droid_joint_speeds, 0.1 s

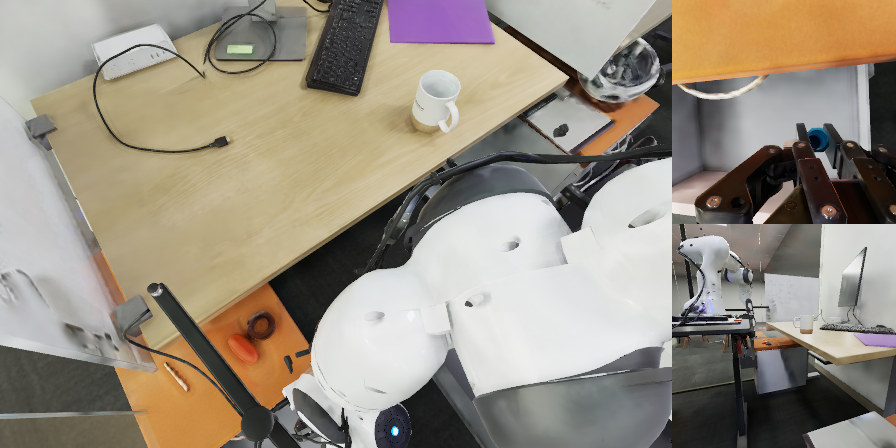R joints 62 84 6 -86 -140 163 24, 179 490 -232, 27 30 -91, -4 -95 -32, 19. Camera 163 445 676, 37 -26 -89, -56 -83 1

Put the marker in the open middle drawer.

[0.13, 0.25, 0.00, 0.27, 0.04, -0.07, -0.10, 1.00]
